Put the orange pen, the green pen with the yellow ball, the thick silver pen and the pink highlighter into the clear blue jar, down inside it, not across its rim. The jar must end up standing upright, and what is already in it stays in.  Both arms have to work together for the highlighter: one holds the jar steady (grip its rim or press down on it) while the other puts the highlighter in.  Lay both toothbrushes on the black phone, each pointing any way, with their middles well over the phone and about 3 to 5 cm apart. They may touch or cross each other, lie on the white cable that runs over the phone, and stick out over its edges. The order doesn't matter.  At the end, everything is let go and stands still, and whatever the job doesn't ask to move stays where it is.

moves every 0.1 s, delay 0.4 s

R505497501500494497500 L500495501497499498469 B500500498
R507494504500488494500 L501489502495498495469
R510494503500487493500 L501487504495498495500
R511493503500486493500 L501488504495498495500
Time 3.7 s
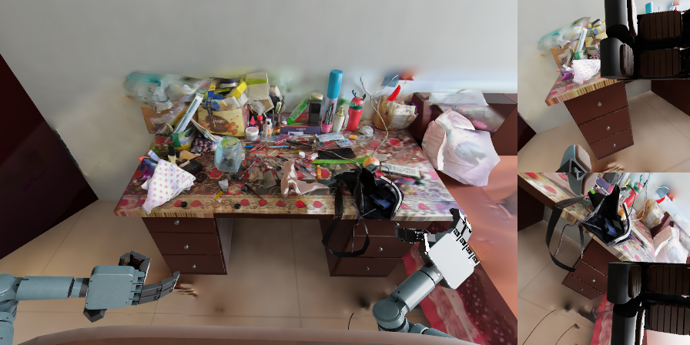C544 R618655348483572568402496480145e606625252 L411675329469543585595509530147e392630247 E500543

R511493503500486493500 L501488504495498495500
R513493503500487492500 L501488503494498495500
R511493503500487493500 L501487503495498495500
R510493503500487493500 L501487504495498495500
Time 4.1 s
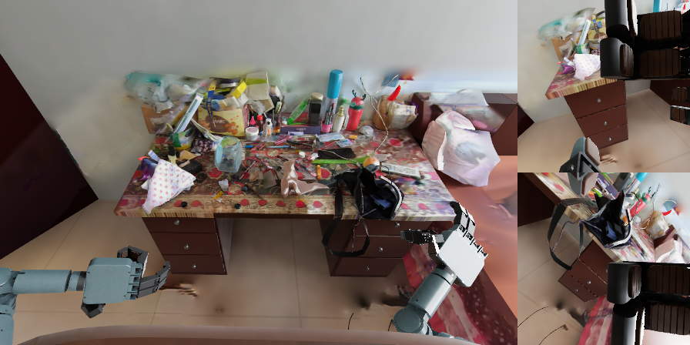C544 R621653349479573564407504465144e617624248 L411671330469552579594506533112e392630250 E500543

R510493503500486492500 L501487503494497495500
R511493503499486492500 L500487504495498495500
R511493503499487492500 L500488504495498495500
R511493504500487492500 L500488503495498496500
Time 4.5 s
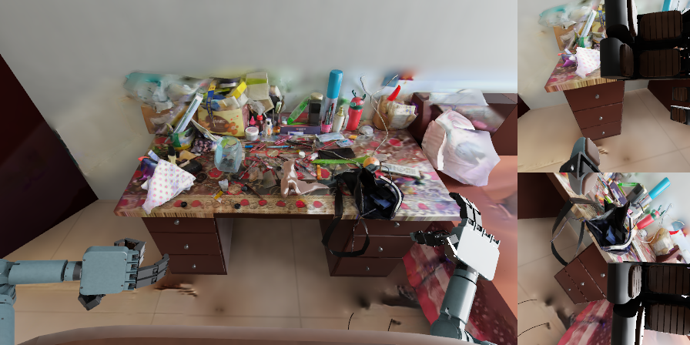C544 R626651350473576559417513446144e631619244 L411667332469562572593502538112e392629255 E500543

R511493504500487492500 L501487503495498496500
R512493504500487492500 L501487504495498495500
R511493504500486492500 L501487504495497495500
R511492504500487492500 L500488503495497495500
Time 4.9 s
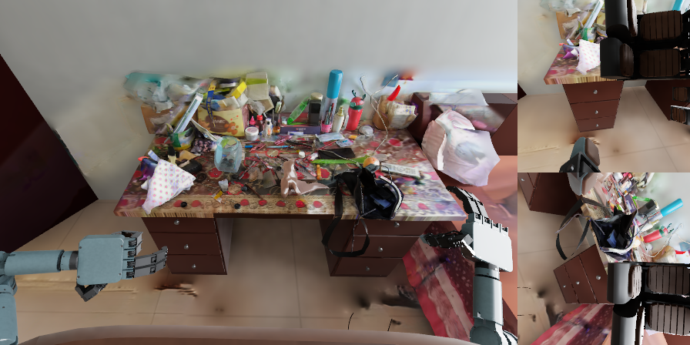C544 R630648351470580552432520430144e642611243 L412662333471571564591499542112e393628259 E500543

R512492505500487492500 L500488503495498495500
R511493505500487492500 L500488503494498496500
R511493504501487492500 L500487504494498495500
R510493504501488492500 L500488504496498495500
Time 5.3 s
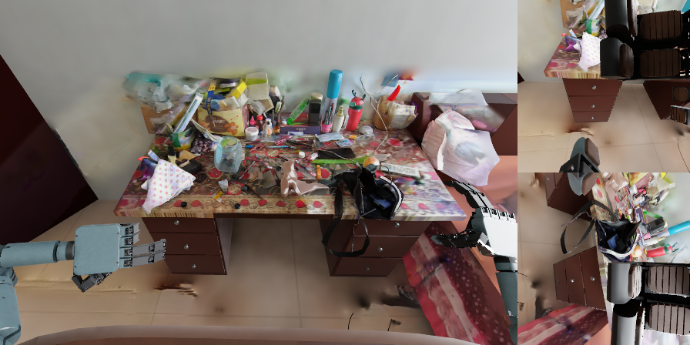C544 R635646352468583545451526417144e649604246 L412657335474579555588496548112e393626263 E500543

R505497504500493495500 L500493502498499498500
R505496504500493496500 L500493501497499498500
R505495503500491495500 L500491502496499497500
R505496504500492495500 L500492502498499498500
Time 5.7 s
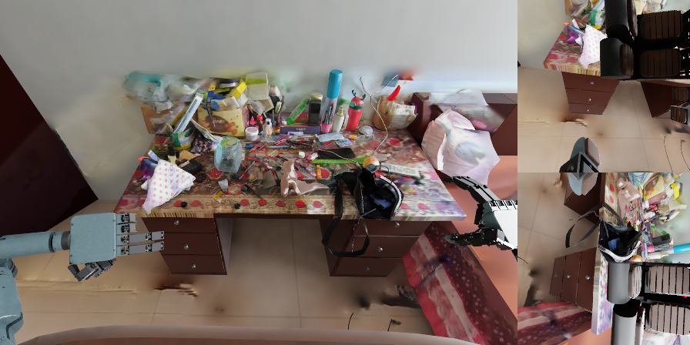C544 R639643353468587539471530409144e652599251 L412652336478586546585494552113e393625267 E500543

R504497504500493496500 L500493501498499498500
R504497504501493495500 L500493501497499497500
R504497504501493495500 L500493502497499498500
R504500503500494497500 L500497502499499499500e495516504
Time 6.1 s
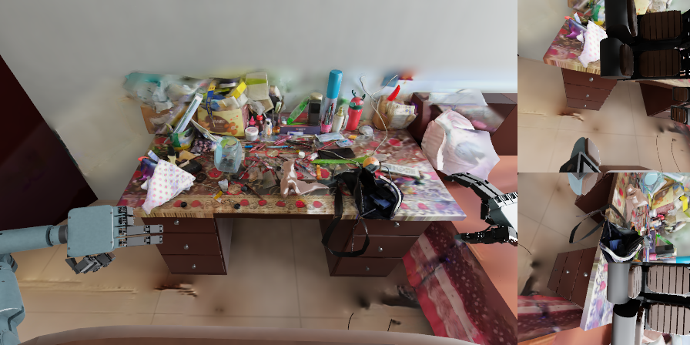C544 R643641353470589535485531406144e650598256 L412649337481590540583493555113e394624270 E500543

R504499503500495497500 L500497502499500499500e494515503
R503499503501495497500 L500498500499500499500
R503498503501495497500 L499497501499500499500
R503501503500497497500 L500499501499500499500
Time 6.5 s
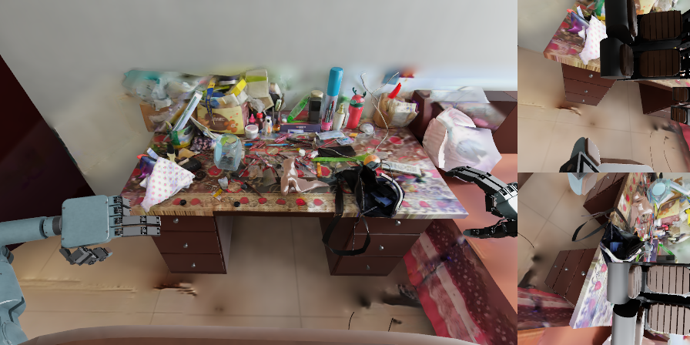C543 R647631354471591531497532405144e650593262 L415637339485593534581492558113e396618273 E500543

R501500503500496498500e506505504 L500497501499500499500
R502500503500496498500e509505503 L500498500499500499500
R502500502
R501500502501498499500 L499500501e493510501
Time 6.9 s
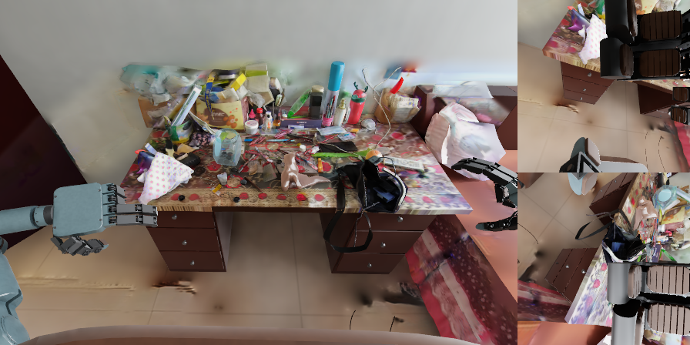C544 R643624356473592529505532405144e645590267 L410630340487594531580492559113e390617277 E500543

R501499502501497499500e497510507 L500498500500500500500e492511502
R501500502501498498500 L499500500499500500500
R501500503500498498500 L499500500
R501499502500497499500 L500498500500500500500
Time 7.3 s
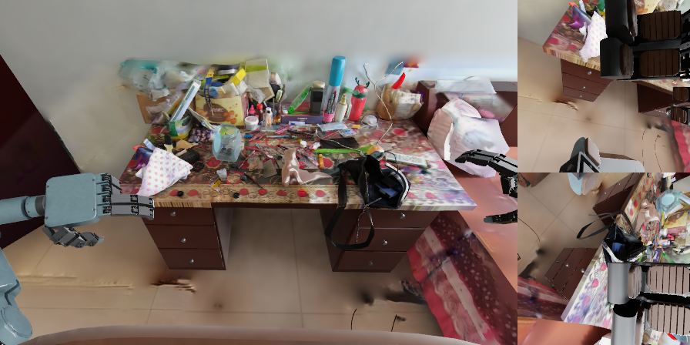C543 R648621356474593527511531406144e651589268 L414626339488595529579491561113e394619278 E500543

R501501502
R501501503500498499500 L500500500500500500500
R501499502500497499500 L500498499e492513508
R502500502501497498500 L499500501500500500500e491515508
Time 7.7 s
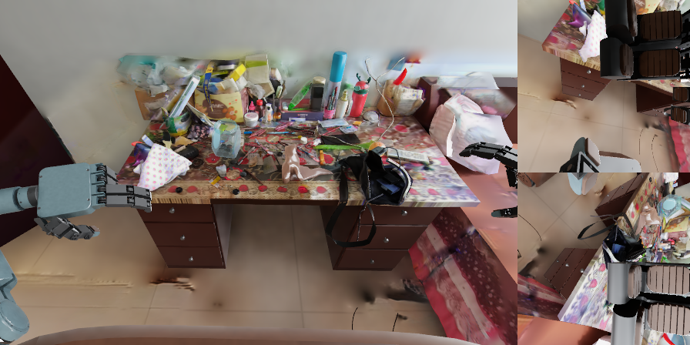C544 R648616354475593527515531406144e649587268 L413620340490596527579491561113e390618281 E500543

R501500502501498498500 L499501500
R501500503501498499500 L500500500500501500500
R500500502e499505504 Le496504503
R499502502 L499502500
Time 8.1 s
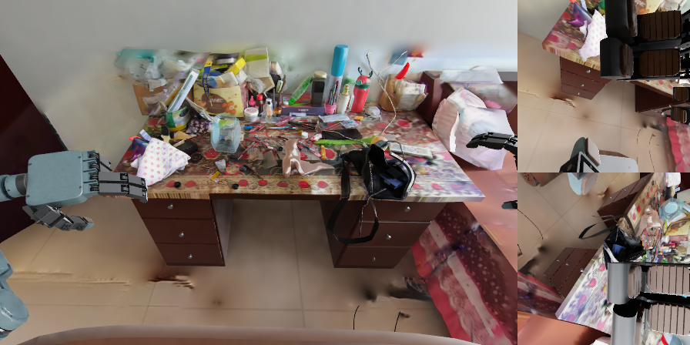C544 R649609357475594525520530407144e652583273 L414612340491596525577490563113e391615283 E500543

R499501502 L499501499
L500501498
L500501498
hold
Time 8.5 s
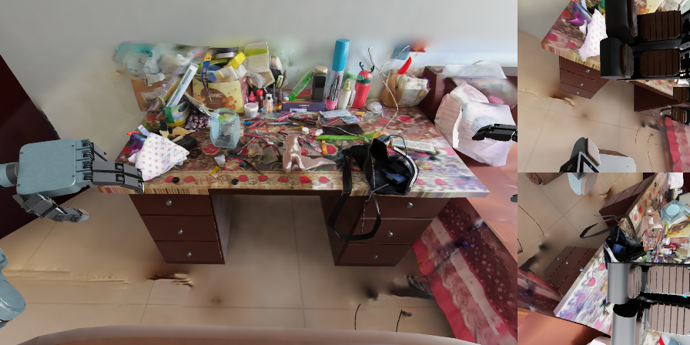C543 R651602358476594525522531407143e653579274 L414605343492597525577490563113e390611289 E500543

hold
hold
hold
hold
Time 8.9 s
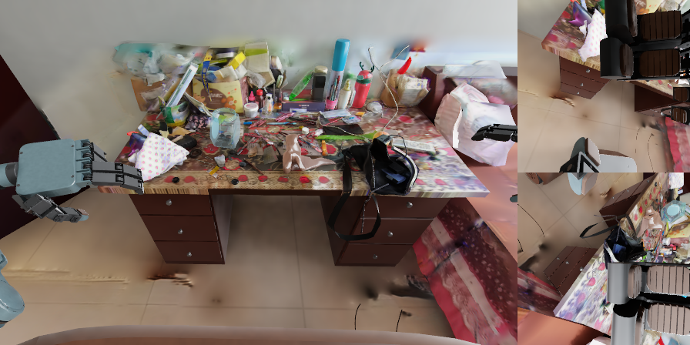C543 R651602358476594526522531407143e653579274 L414605343492596525578490562113e390612288 E500543

hold
hold
Re496501502
Re496501502
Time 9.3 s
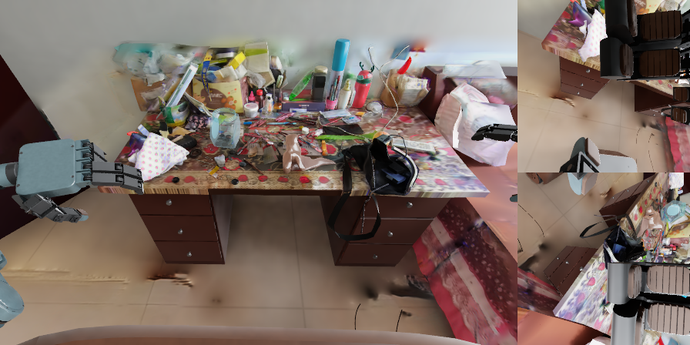C543 R651602359476594526522531407143e653579274 L414605343492596525578490562113e390611288 E500543

hold
hold
hold
hold
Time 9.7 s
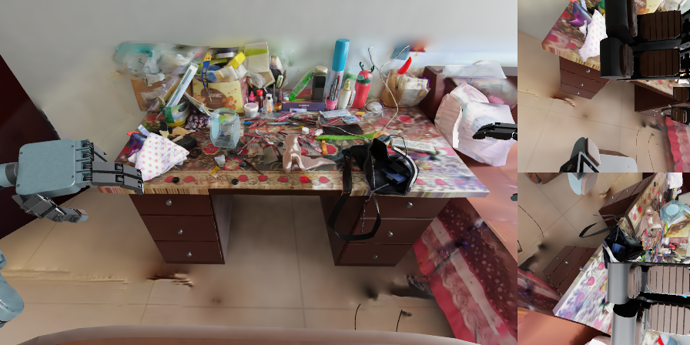C543 R651601359476594526522531407143e653579274 L414605343492596525578490562113e390612288 E500543

hold
B505502501
B509504502
B514505503
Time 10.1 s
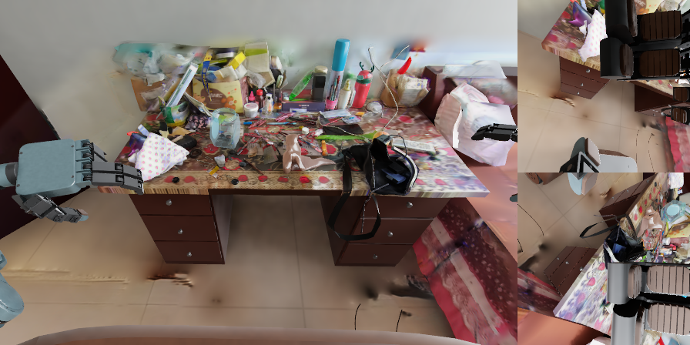C543 R651602359476594525522531407143e653579274 L414605343492596525578490562113e390612288 E500543

B517506503
B518507503
B518507503
B518507504
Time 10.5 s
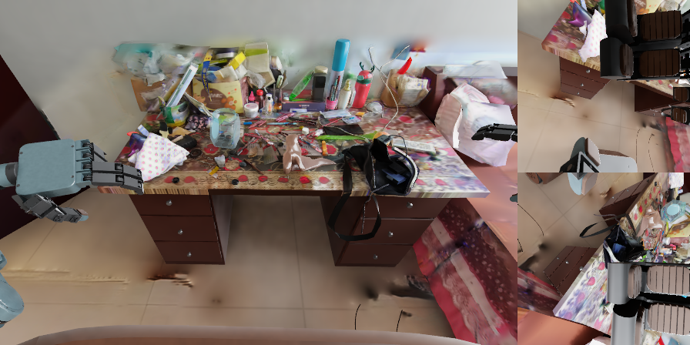C543 R651602359476594526522531407143e653579275 L414605343492596525578490562113e389612289 E500543

B518507504
B518507504
B518507504
B518507503
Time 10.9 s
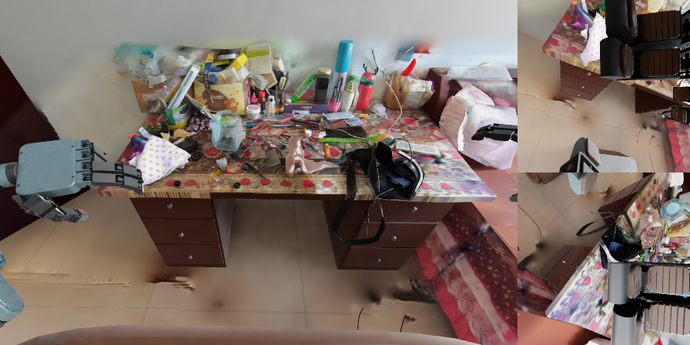C544 R649604359476594525523531408143e652581274 L413607339491596525577490563113e389613285 E500543

B518507503
B518507503
B518507503
B518507504
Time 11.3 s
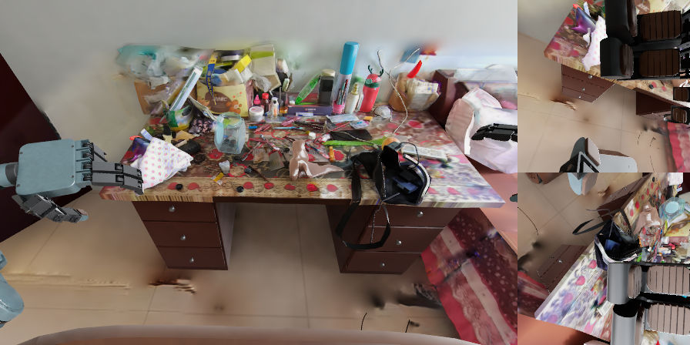C544 R648603358476594525523531408143e651580274 L411606340492596525577490563113e388612285 E500543

B518507504
B518507504
B518507504
B518507503
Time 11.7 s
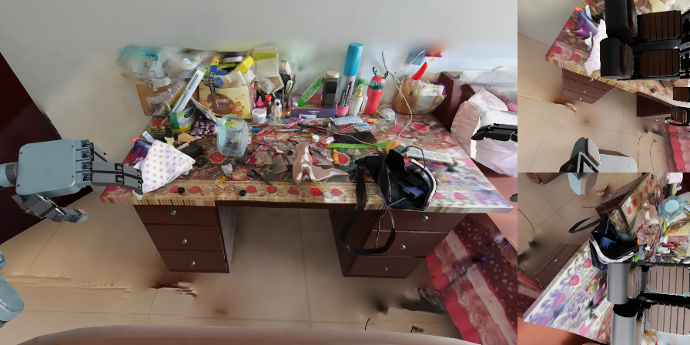C543 R648600361476594525522531408143e651577276 L412603344492596525577490563113e388609289 E500543

B518507503
B518507503
B518507503
B518507504
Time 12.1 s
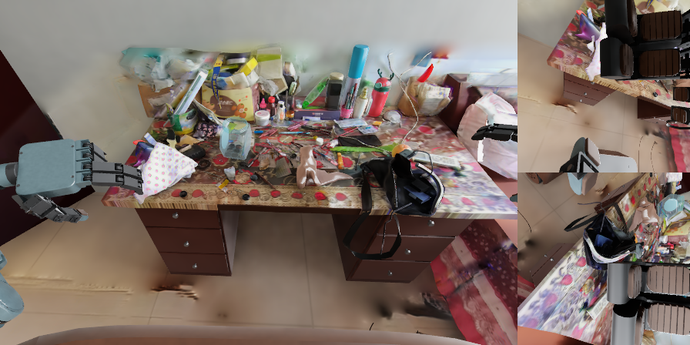C543 R650603359476594525522531407143e652580274 L413606342492596525577490562113e389613288 E500543

B518507504
B518507503
B518507503
B518507503
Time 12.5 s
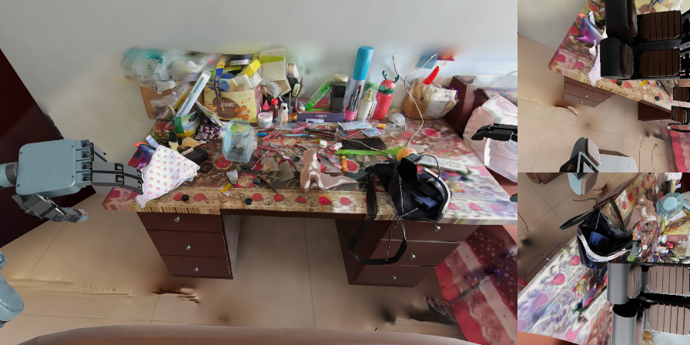C543 R650602359476594525523531408143e654579274 L414605339491596525577490563113e390611285 E500543

B518508504
B518508504
B518507504
B518507504
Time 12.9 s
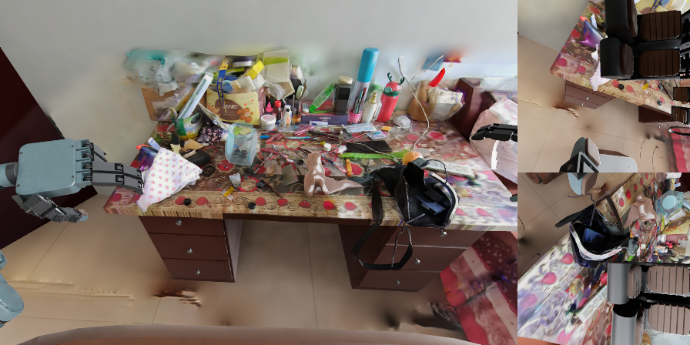C543 R648604360476594526522531407143e650581276 L411607345492596525578490562113e386613291 E500543

B518507503
B518507503
B518507503
B518507504
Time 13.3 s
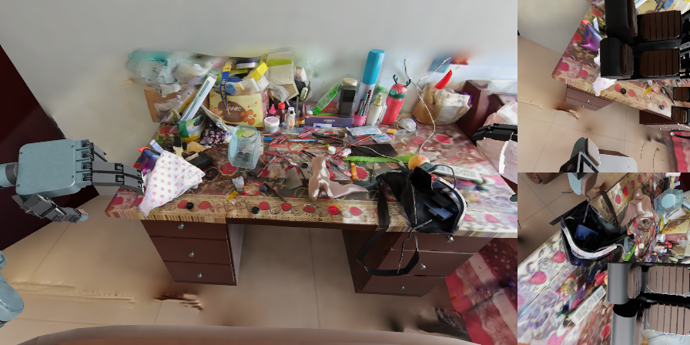C543 R649601361476594525523531408143e653578277 L413604342491596525577490563113e389610287 E500543

B518507504
B518507503
B518507503
B519507504
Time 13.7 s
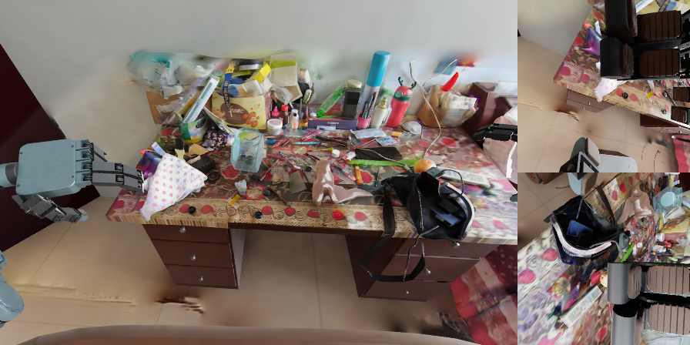C543 R650598358476594525522531408143e652575273 L413601340492596525577490563113e389607286 E500543

B519507504
B518507504
B518507503
B518507503
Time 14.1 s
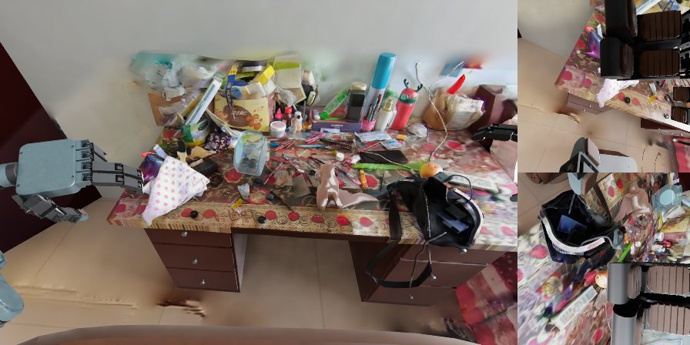C544 R649601355477594526521531407143e650578271 L412605342492596525578490561113e387611288 E500543

B518507503
B518507503
B518507504
B518507504
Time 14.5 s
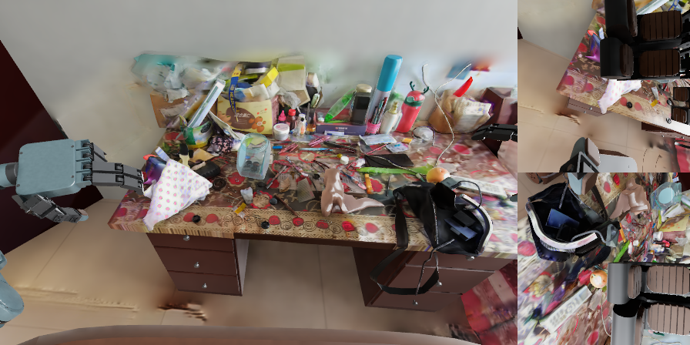C544 R647601357476594525524531408143e651578272 L411604337491596525577490564113e387610282 E500543

B518507504
B518507503
B518507503
B518507503
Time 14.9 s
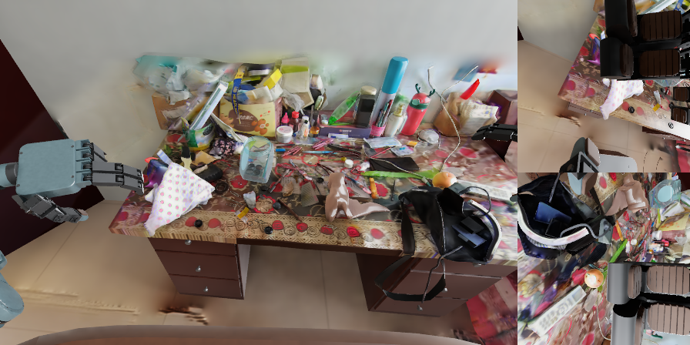C544 R650604359476594525524531408143e654581275 L414607338491596525576490564113e391613283 E500543

B518507503
B518507504
B518507504
B518507504
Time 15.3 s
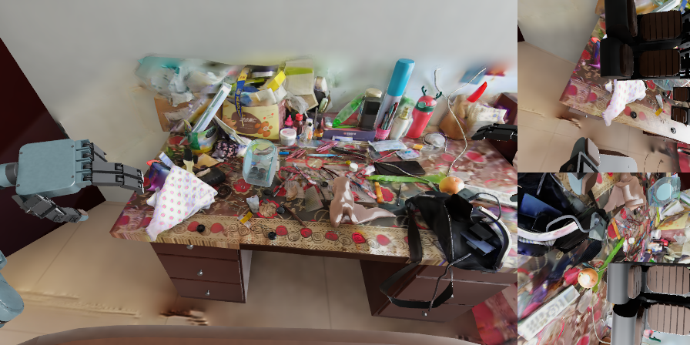C542 R648599361476594525522531408143e651576276 L412602343492596525577490563113e387608289 E500543

B518507504
B518507504
B518507503
B518507503
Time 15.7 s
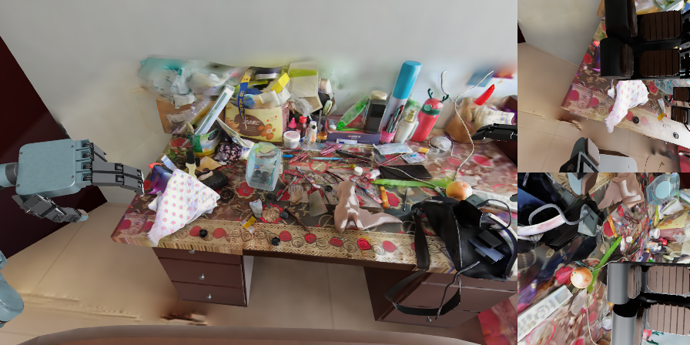C543 R648599361476594525522531408143e651576277 L411602344492596525577490563113e387608290 E500543

B518507503
B518507504
B518507504
B519507504
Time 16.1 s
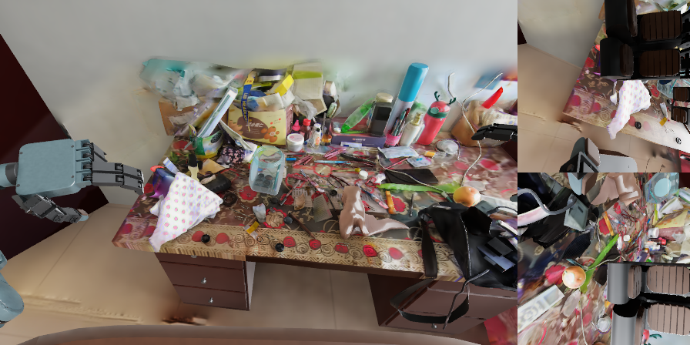C543 R652603358476594525523531408143e655580273 L415606340492596525577490563113e391612286 E500543

B519507503
B518507503
B518507503
B518507503
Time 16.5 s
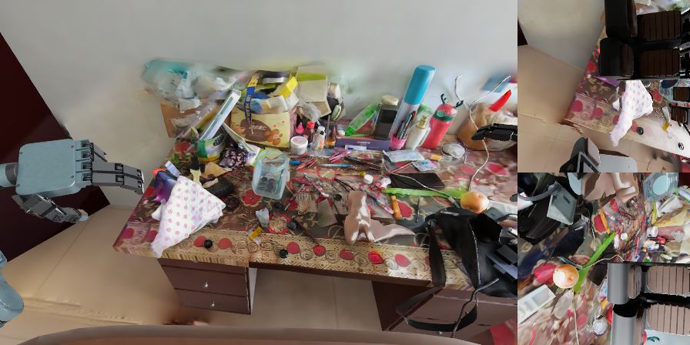C543 R648599355477594526521531407143e650576270 L412602340492596525578490562113e387609286 E500543

B518507504
B518507504
B518507504
B518507504
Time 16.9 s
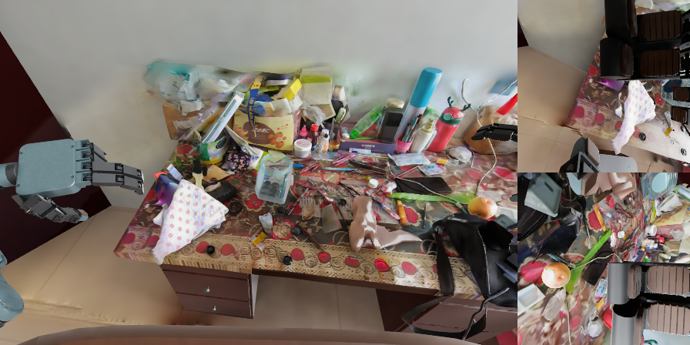C544 R652604356476594526522531407143e654581272 L415607341492596525578490562113e390613287 E500543

B518507503
B518507503
B518507503
B518507503
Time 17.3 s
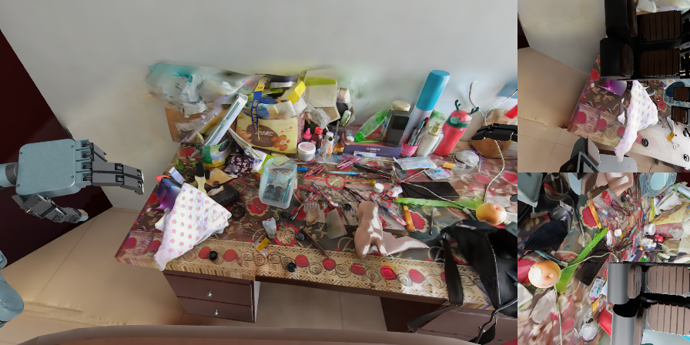C543 R648600357476594525522531407143e651577273 L412603341492596525577490562113e388610286 E500543

B518507504
B518507504
B518507504
B518507504
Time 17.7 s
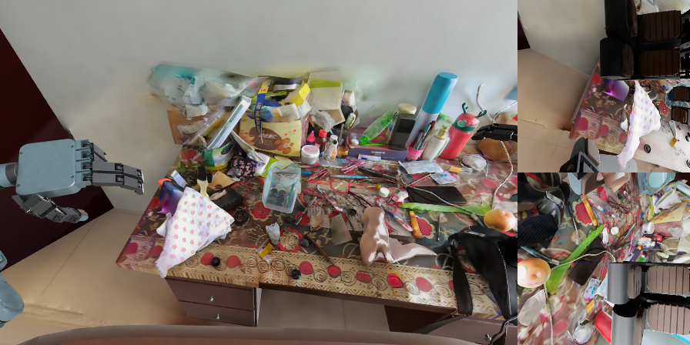C543 R651601358476594525522531407143e654578274 L414604341492596525578490562113e390610287 E500543

B518507503
B519507503
B519507503
B519507504
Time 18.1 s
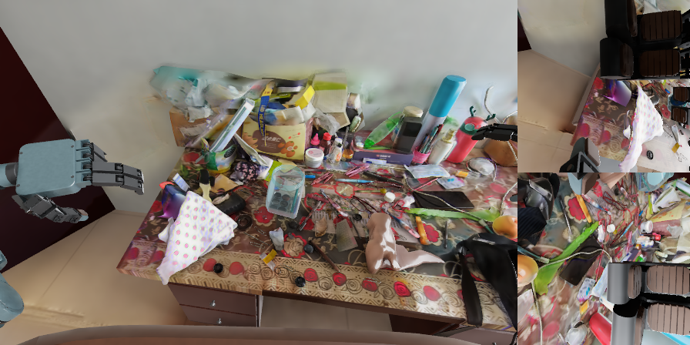C543 R648601359476594525523531408143e651578275 L411604341492596525577490563113e387610287 E500543

B518507504
B518507504
B518507503
B518507503
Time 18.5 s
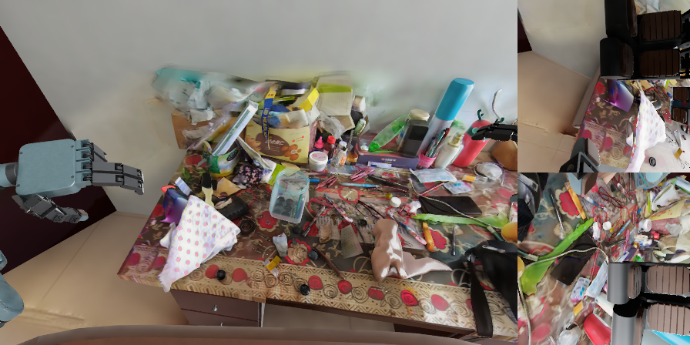C543 R649603360476594525523531408143e653580276 L413606341491596525577490563113e389612287 E500543

B518507503
B518507503
B518507504
B518507504
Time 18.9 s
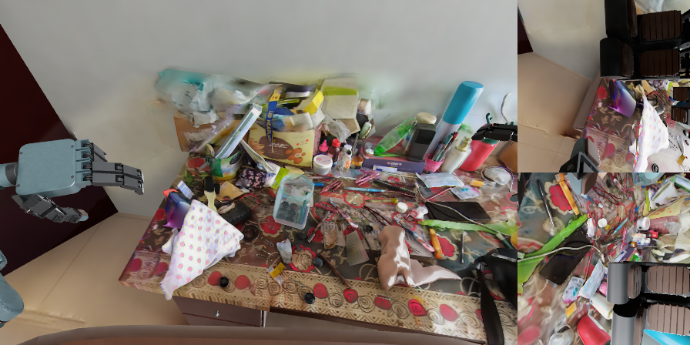C543 R644601358476594525522531408143e646578274 L407604341492596525577490563113e383610287 E500543

B518507504
B518507503
B518507503
B518506503
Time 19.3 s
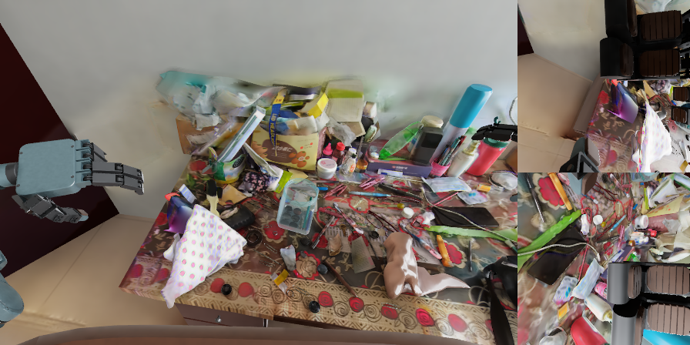C543 R650600358476594526522531407143e652577274 L413603343492596525578490562113e388609288 E500543

B514505503
B509503502
hold
hold
